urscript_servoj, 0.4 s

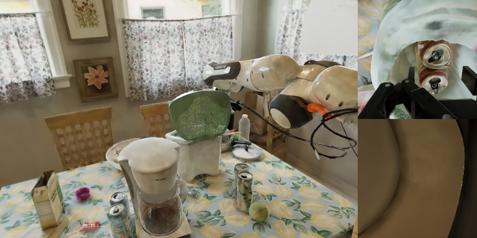R joints -14 66 -33 -44 52 100 -91, 745 -285 202, 16 34 -93, -78 61 9, 67. Camera 153 554 679, 63 -68 -36, -75 -66 -6
servoj([-0.2408, 1.1591, -0.5708, -0.7640, 0.9149, 1.7474, -1.5915])
rq_move(59)

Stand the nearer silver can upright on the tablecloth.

servoj([-0.2545, 1.1539, -0.5480, -0.7577, 0.8883, 1.7464, -1.5975])
rq_move(54)
